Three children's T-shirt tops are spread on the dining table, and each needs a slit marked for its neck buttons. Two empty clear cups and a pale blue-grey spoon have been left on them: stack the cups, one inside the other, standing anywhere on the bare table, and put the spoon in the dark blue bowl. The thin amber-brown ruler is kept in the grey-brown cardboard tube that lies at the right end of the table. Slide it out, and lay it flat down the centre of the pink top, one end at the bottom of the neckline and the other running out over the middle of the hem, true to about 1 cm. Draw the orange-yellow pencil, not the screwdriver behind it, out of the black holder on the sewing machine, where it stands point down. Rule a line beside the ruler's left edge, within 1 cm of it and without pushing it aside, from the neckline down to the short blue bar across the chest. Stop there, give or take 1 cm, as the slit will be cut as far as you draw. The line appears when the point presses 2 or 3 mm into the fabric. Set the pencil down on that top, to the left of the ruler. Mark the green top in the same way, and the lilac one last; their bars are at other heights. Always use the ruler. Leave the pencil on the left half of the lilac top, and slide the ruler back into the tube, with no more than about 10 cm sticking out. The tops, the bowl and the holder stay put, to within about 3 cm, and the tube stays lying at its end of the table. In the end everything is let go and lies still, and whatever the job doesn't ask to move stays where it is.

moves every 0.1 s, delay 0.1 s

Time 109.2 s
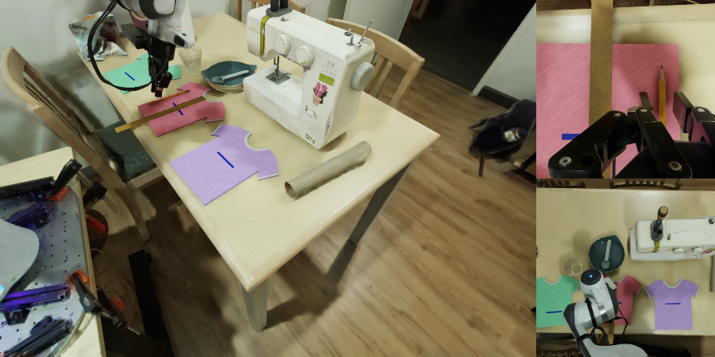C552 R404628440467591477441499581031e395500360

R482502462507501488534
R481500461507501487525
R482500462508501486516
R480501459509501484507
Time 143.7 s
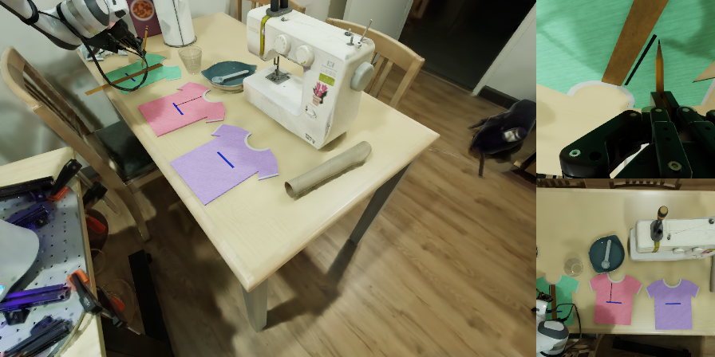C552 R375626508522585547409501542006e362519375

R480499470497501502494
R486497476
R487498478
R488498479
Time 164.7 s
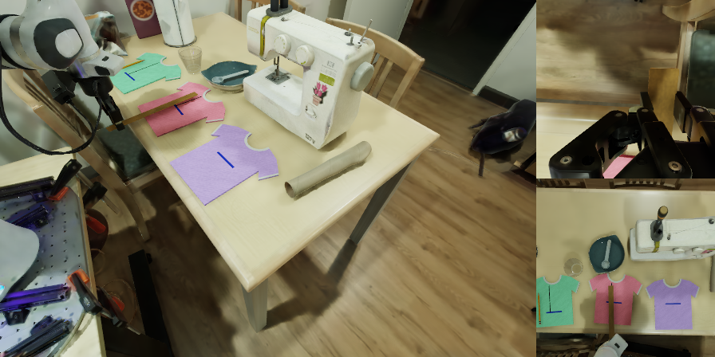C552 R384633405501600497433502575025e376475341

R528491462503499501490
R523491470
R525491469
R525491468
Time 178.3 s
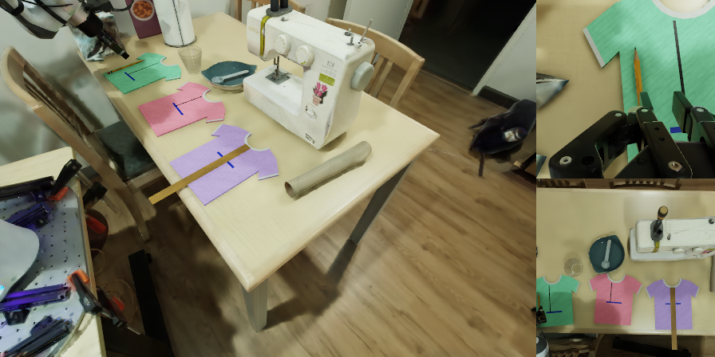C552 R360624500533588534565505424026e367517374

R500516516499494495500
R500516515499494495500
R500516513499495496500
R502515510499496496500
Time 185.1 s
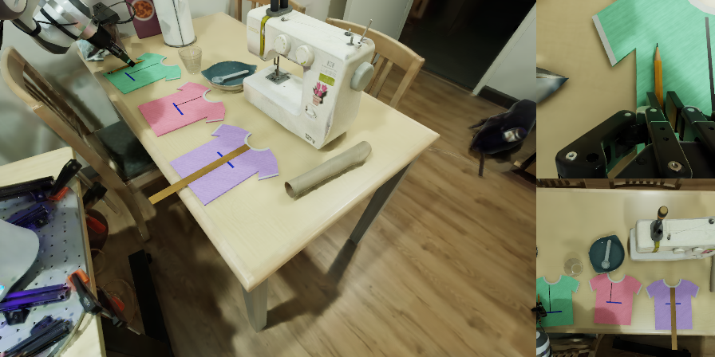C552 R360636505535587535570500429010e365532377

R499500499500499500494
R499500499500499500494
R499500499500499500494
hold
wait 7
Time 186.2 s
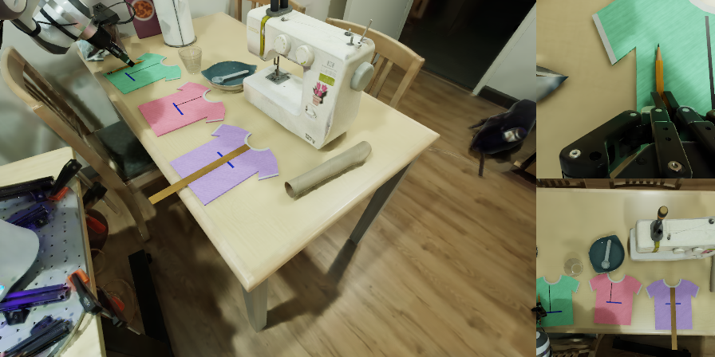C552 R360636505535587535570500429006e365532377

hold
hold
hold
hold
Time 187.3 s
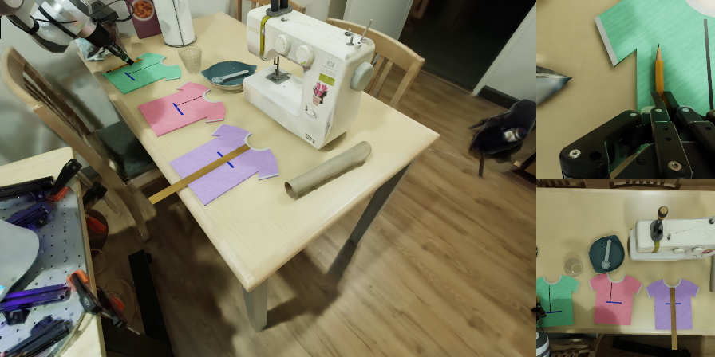C552 R360634505535586536571501429006e365530377

R524468474507525511494
R521478475505519509494
R523483470505520510494
R524485466506521511494
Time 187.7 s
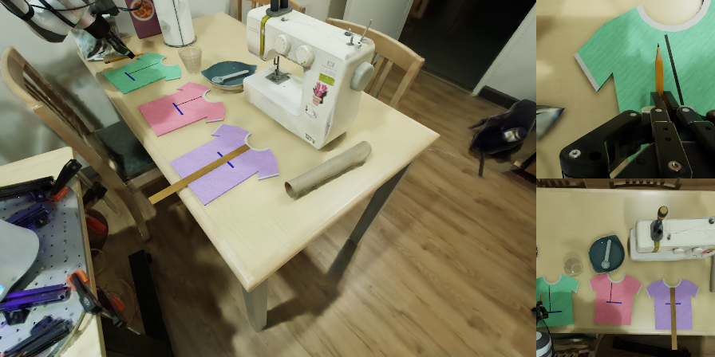C552 R366626502536586536556511418006e368520375

R518487472505518509494
R521486469505519509494
R523484468506521510494
R518487474505518508494
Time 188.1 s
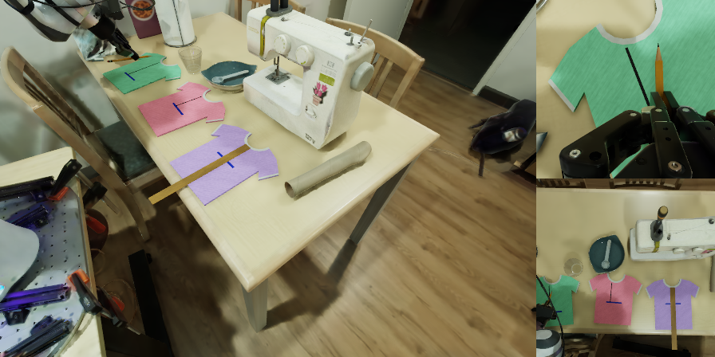C552 R374623493534588534537520409006e373510371

R521487472506519509494
R524488470507521510494
R518489476506518508494
R521490473506519509494
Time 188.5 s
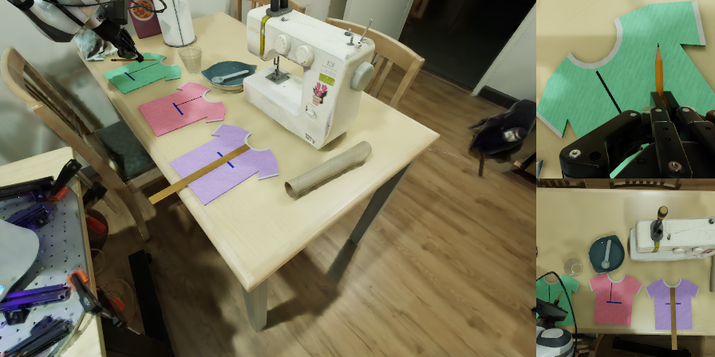C552 R380622486534588533522527406006e375503367

R523490472506521509494
R517491478505517508494
R521491476506519508494
R523490474507521509494
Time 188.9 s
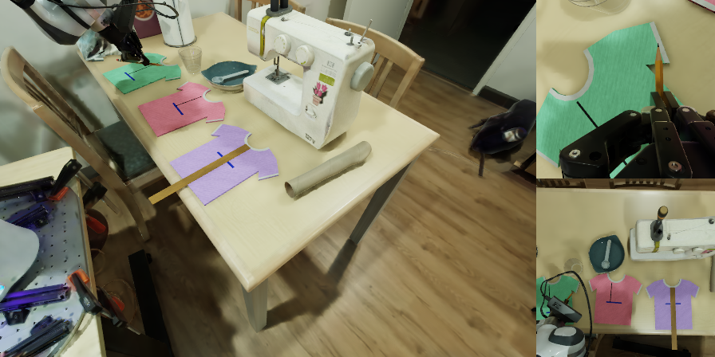C552 R389621477533589531501532405006e378496363

R518491480506518508494
R521491477506519508494
R523491476507521509494
R517491481506517507494
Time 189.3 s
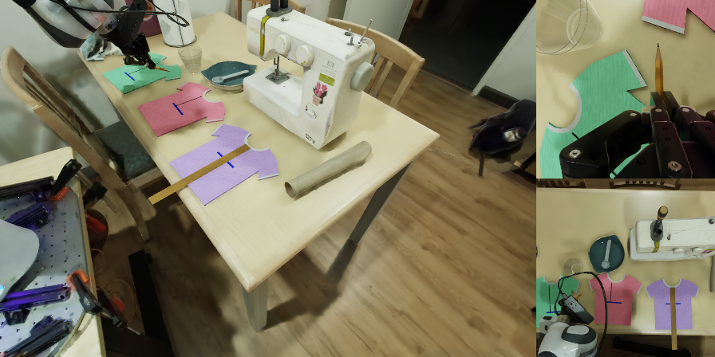C552 R396620471533590530484536408006e379493360

R520491479507519508494
R523491477507521508494
R518491482506517507494
R521491480506519507494
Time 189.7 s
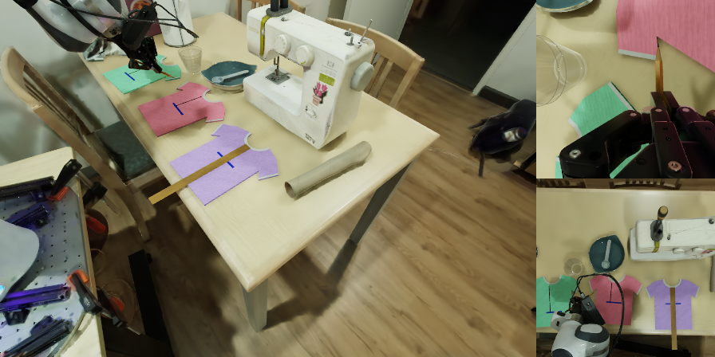C552 R404620462532590529463540416006e381488356

R524490478507521508494
R518491484506517507494
R521491481506518507494
R524491479507521508494
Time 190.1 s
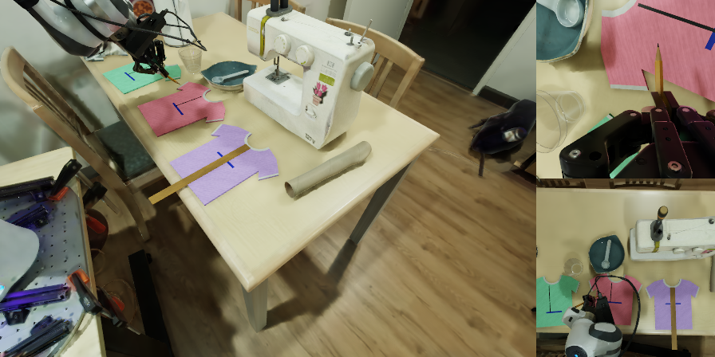C552 R412619455531591528447541426006e383485352

R519492484506517506494
R522491482506519507494
R525491480507521507494
R519491485506517506494
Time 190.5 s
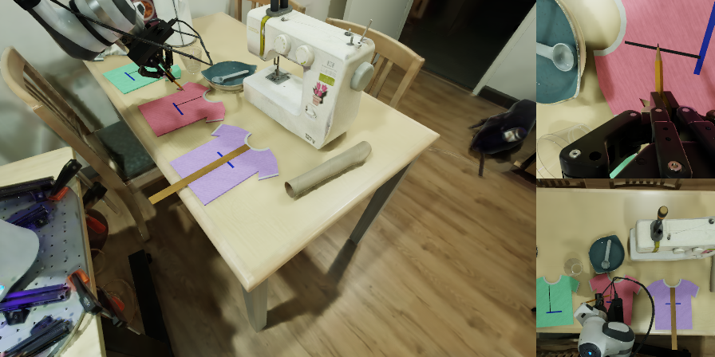C552 R418619448530592527434540437006e385483350

R523491483506518506494
R525491480506521507494
R520492486505517506494
R524492483506519506494
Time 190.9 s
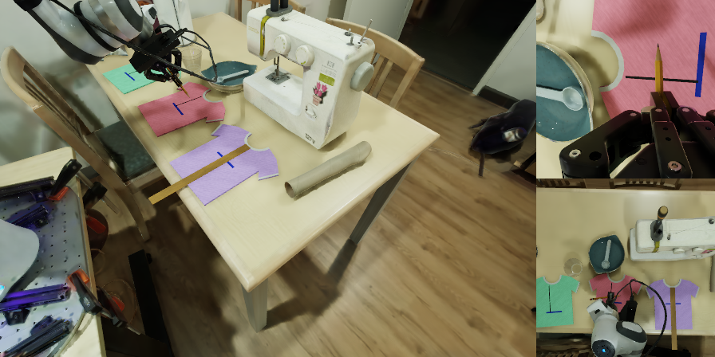C552 R426618441529592526421538452006e387481346

R526492481507521506494
R521493486505517505494
R524493485505518506494
R527493483506521506494
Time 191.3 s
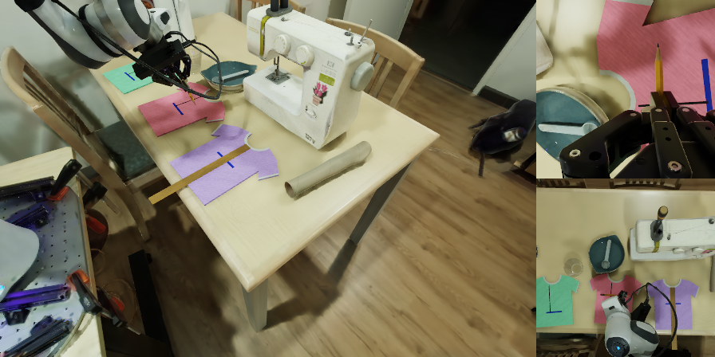C552 R434618433528593525412535469006e389479343

R522493489506517505494
R525493487506518505494
R529494485506521506494
R524494489505517505494
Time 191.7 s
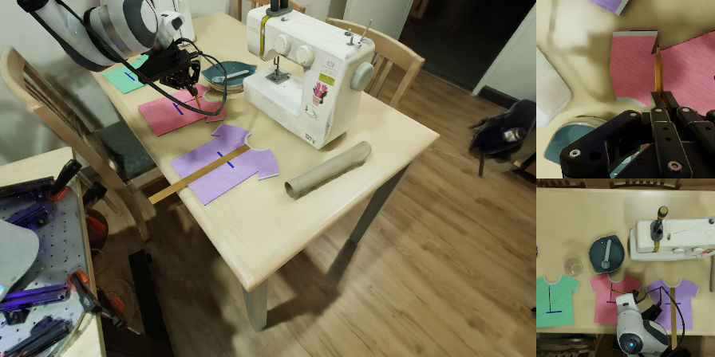C552 R443617426527593524405531490006e392478340

R527495488505518505494
R529495486506520506494
R522495492505517505494
R526496491506518506494
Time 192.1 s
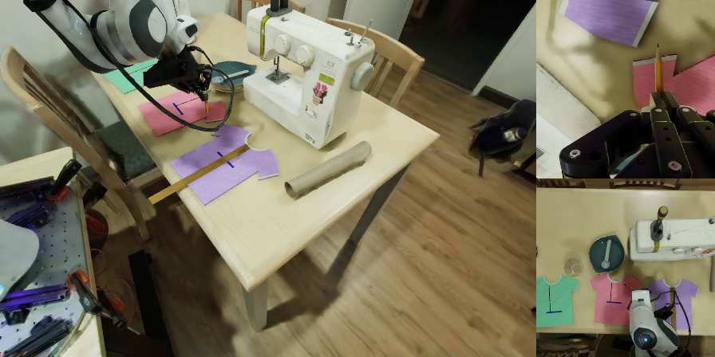C552 R452617419527594523404526509006e395478338

R529497490506520507494
R523497494505517505494
R527498492505518505494
R530499491506520506494
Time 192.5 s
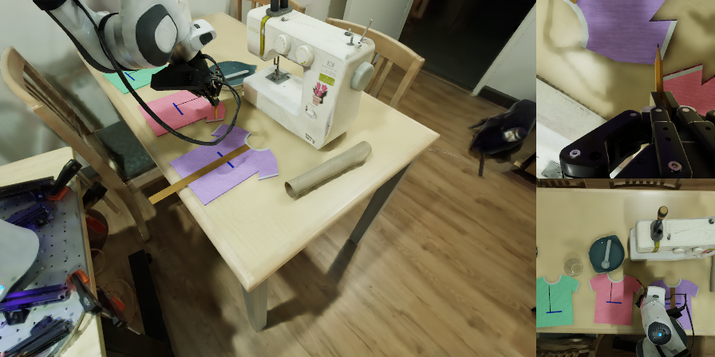C552 R460617414526594522405521525006e398478335

R524499496505517506494
R529501494505518506494
R533502493505520506494
R527503498504517505494
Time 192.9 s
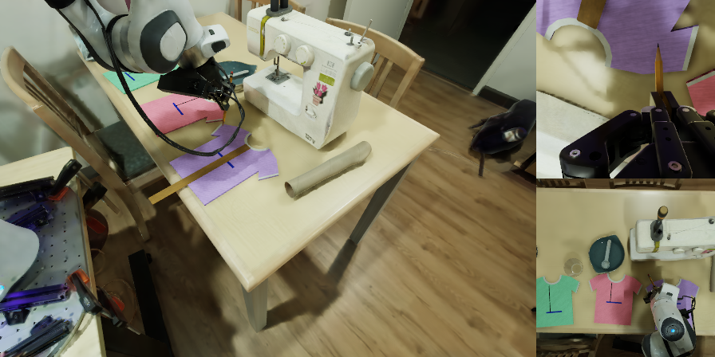C552 R469617407526594521412514545006e401478332

R531504497504518506494
R532505499504519507494
R530506501504517506494
R529508502504517506494
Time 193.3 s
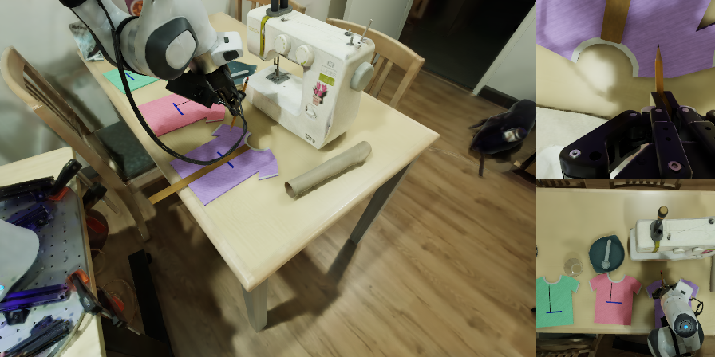C552 R477617401526594521421508561006e405478330

R525510504504517506494
R521511507503516506494
R517509509503513506494
R515509511502508504494
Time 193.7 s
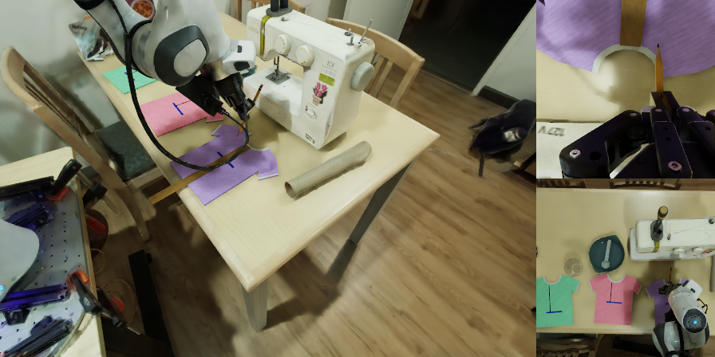C552 R483619397526595520431503572006e408480330

R514509511501505503494
R513509511501503503494
R513509511501502503494
R514509511501502503494
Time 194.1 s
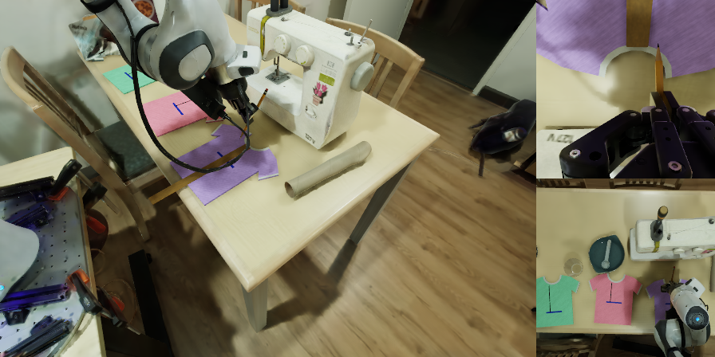C552 R485620396525595520435502576006e410481330

R514509511
R512507512
R509505513
R507504514
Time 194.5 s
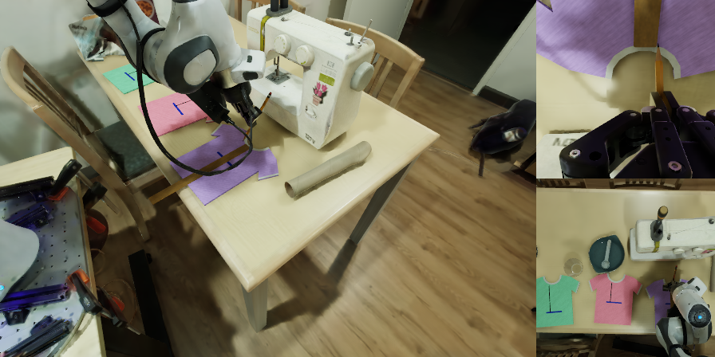C552 R487622395525595519436501577006e411482330

R506503515
R506503515
R506503514
R507502512
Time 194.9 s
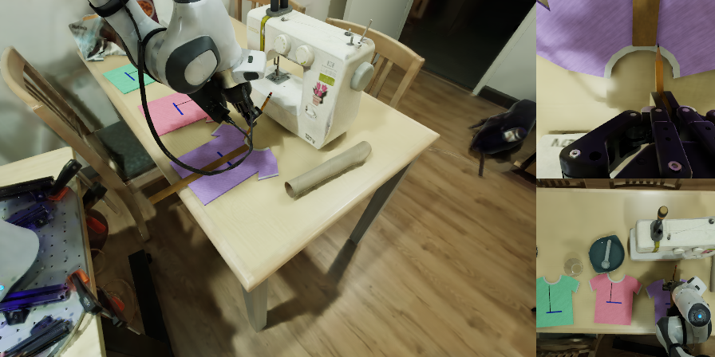C552 R488622396525595520436501577006e412483330

R506502508
R505501505
R502500502
hold
